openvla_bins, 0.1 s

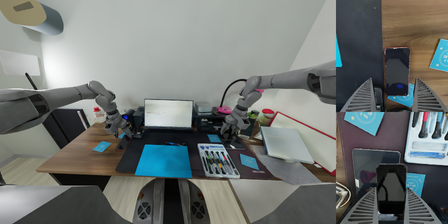R 452 160 749, 0 77 64, -100 0 -1, 64. L -337 188 741, 1 78 63, -100 -1 3, 97. Base. Camera 573, 0 -89 -46

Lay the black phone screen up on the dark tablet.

136 128 129 128 129 128 49 128 128 128 128 128 128 209 128 128 128
